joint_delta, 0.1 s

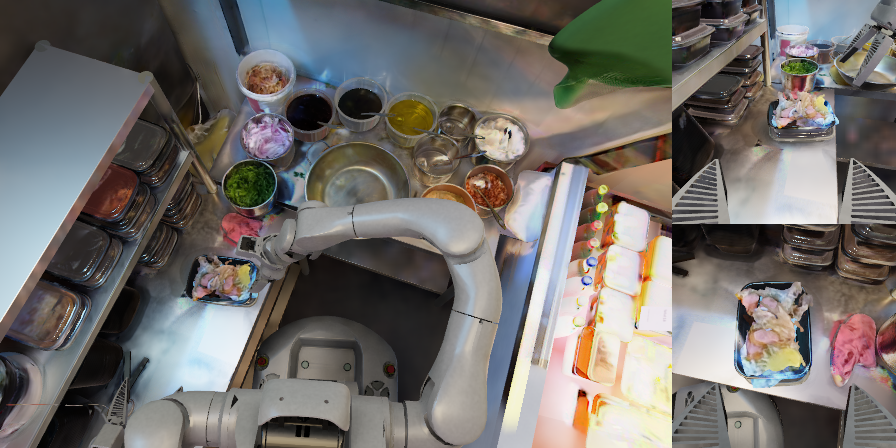R joints 55 -14 -108 -109 109 -47 -10, 352 183 222, 4 41 -91, 100 -9 0, 119. L joints 170 -13 -36 -135 -40 -34 -44, 39 386 278, 82 -7 -57, -9 -100 0, 119. Camera 53 -45 1407, 34 2 -94, 5 -100 0

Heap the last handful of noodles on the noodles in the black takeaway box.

done
